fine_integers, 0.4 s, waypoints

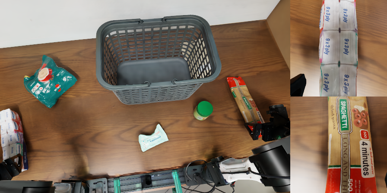R 163 -492 81, 63 6 -78, 5 -100 -4, 110. L 133 504 104, 59 13 -80, 25 -97 3, 93. Camera 21 -1 830, 39 -5 -92, -13 -99 0
16261,-49229,8079,-29120,-485,-10311,11000,13294,50407,10416,-29012,-3848,-9827,9261

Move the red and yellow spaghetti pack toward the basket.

15950,-51176,8208,-29162,-905,-10421,11000,13689,51246,11516,-28724,-3694,-10333,9228
